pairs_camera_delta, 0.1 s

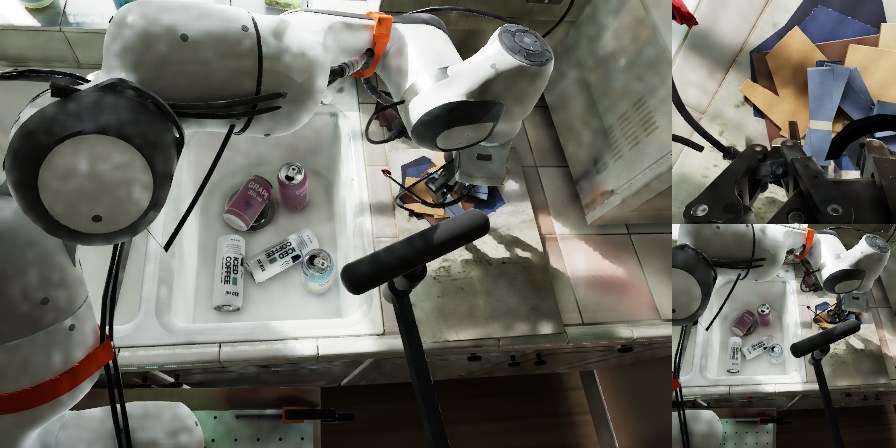R 203 -53 813, -4 45 89, 80 -52 30, 40. Camera 740, 11 -42 -90

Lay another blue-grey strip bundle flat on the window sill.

position x=-2 y=-1 z=+11 rotation rx=+2.4 ry=-0.8 rz=+0.1 grip=+1
